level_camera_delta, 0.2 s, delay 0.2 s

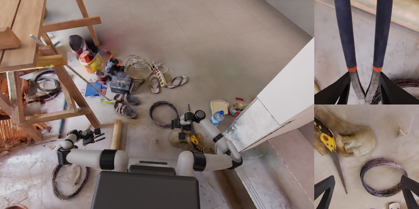R 190 1077 459, -1 100 1, -100 -1 8, 89. L -466 1243 431, 23 97 4, 33 -4 -94, 38. Camera 1415, 2 85 52, 100 -3 0

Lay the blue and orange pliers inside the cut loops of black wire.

R500500500500500500500 L394568395487423503462
